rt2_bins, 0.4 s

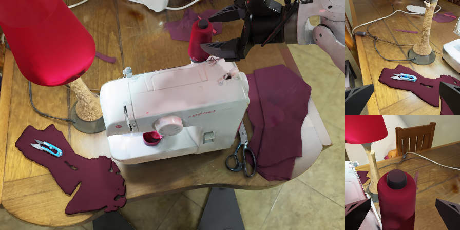R 498 -154 339, 42 80 -43, 89 -46 0, 78. L 259 412 274, 75 -33 -57, -39 -92 1, 90. Camera 106 3 796, 42 -8 -91, -18 -98 0

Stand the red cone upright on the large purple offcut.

0 132 135 125 128 128 128 38 128 128 128 128 128 128 0
